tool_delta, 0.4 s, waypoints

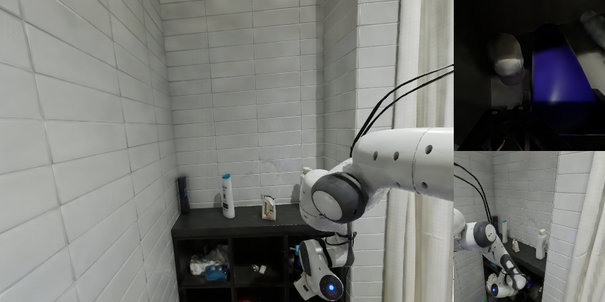R 327 704 791, 10 54 84, 96 17 -23, 65. Camera 740, -1 13 99, 100 7 0

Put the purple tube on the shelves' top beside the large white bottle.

R454517348505499497460
